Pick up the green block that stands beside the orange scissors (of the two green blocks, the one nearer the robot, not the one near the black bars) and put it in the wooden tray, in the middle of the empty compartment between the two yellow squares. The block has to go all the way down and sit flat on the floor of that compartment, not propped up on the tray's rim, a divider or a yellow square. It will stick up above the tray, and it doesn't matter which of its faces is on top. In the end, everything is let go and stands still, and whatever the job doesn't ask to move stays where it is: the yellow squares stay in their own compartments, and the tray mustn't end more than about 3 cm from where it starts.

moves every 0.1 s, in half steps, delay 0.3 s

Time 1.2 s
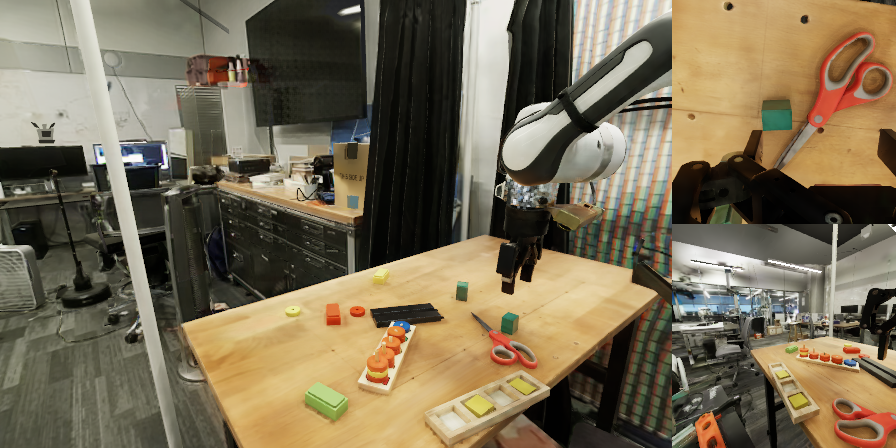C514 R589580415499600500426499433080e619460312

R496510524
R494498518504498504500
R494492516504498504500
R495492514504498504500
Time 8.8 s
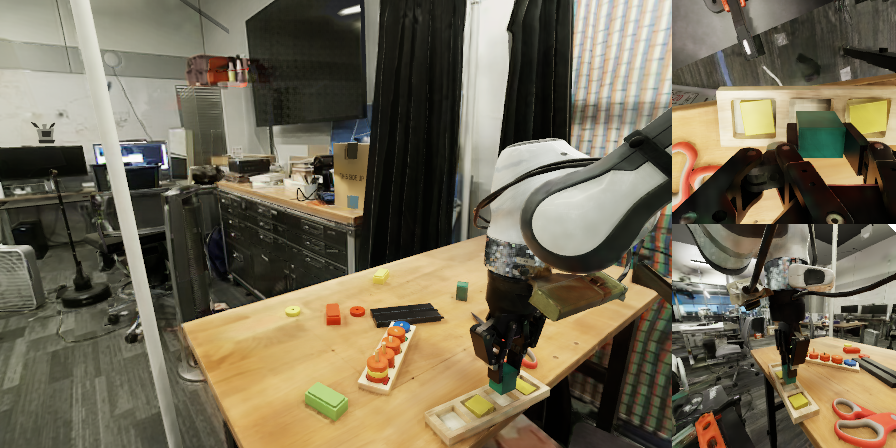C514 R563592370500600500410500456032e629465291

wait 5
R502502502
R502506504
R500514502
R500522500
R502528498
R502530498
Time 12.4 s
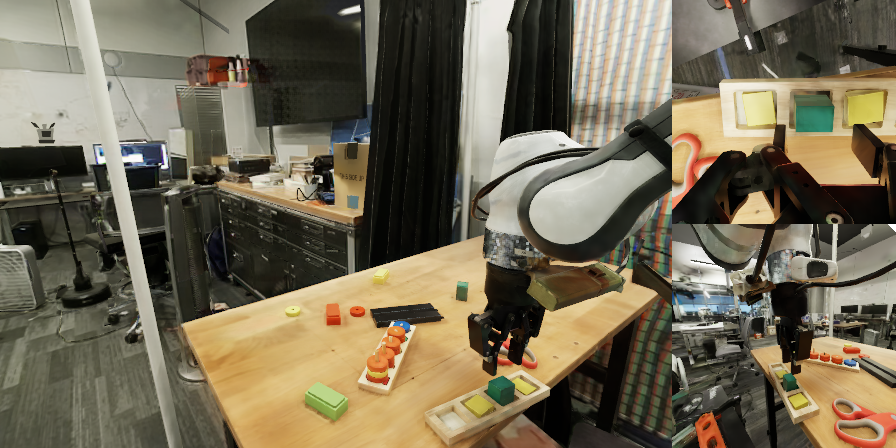C514 R563589371500600500410500456048e629465290

R503478490
R503484490
R503486490
R501486494
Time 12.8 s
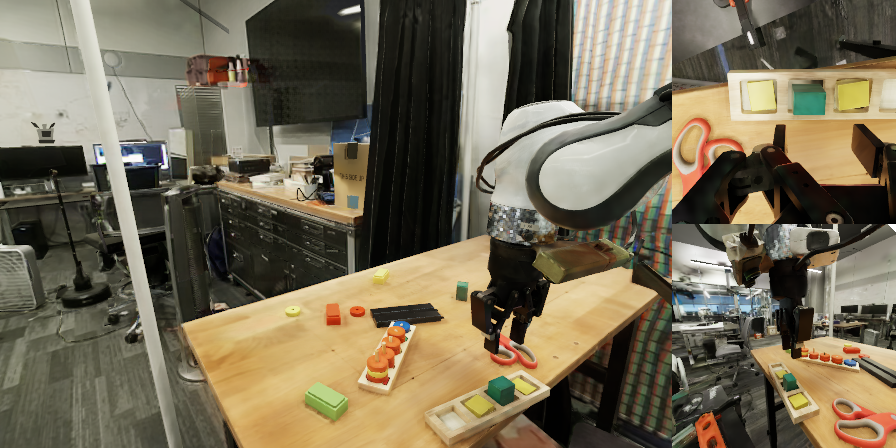C514 R563580371498600502410499456048e635469284

R500488498
R500492500
R502498500
hold
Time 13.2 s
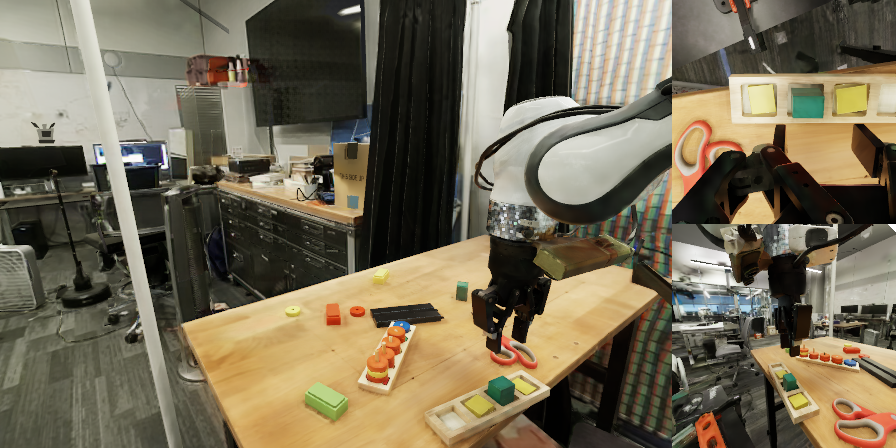C514 R563579370500600500410500456048e635469284

hold
hold
hold
hold
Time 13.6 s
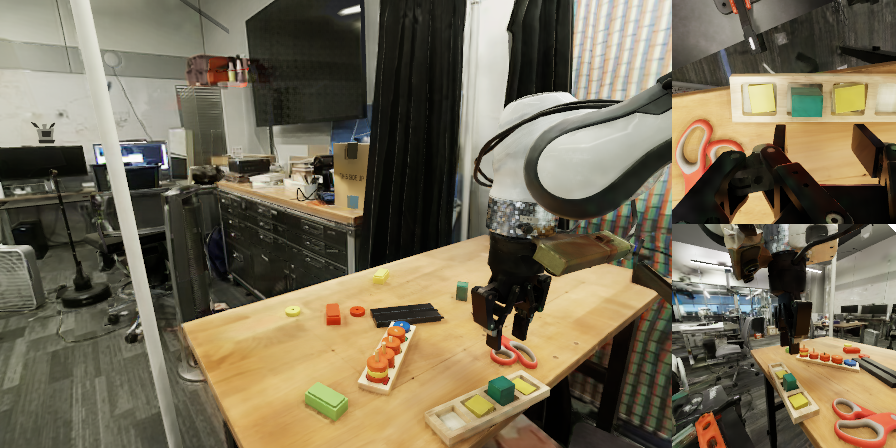C514 R563578370500600500410500456048e635469283

hold
hold
hold
hold
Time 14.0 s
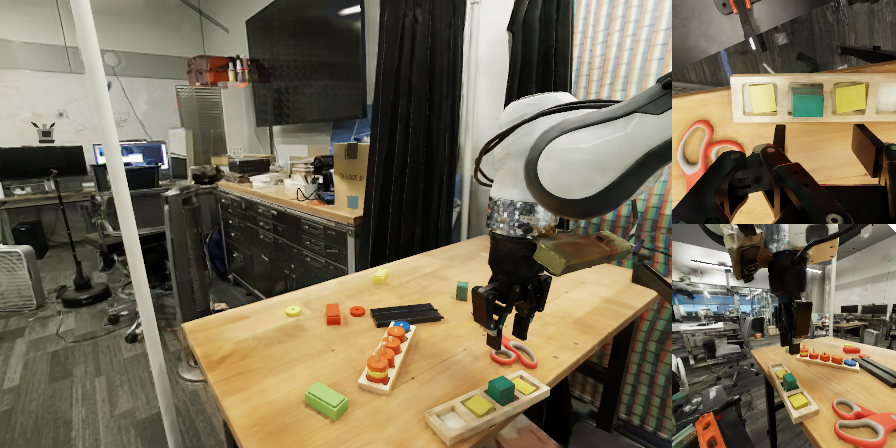C514 R563578370500600500410500456048e635469283

hold
hold
hold
hold
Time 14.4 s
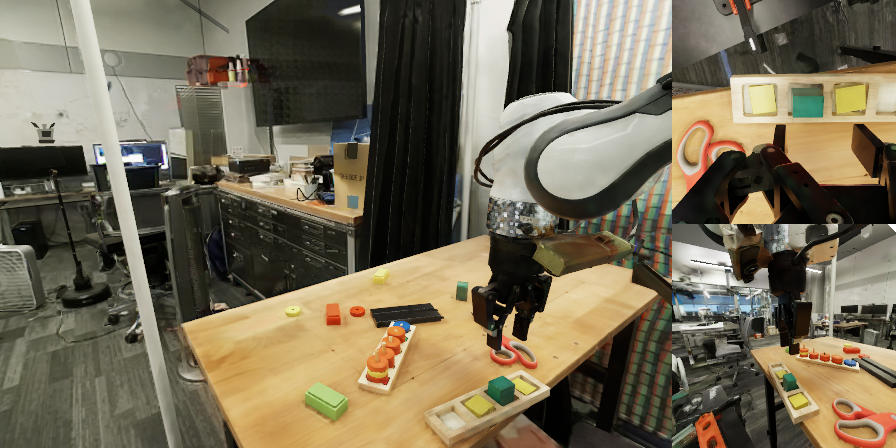C514 R563578370500600500410500456048e635469283

done
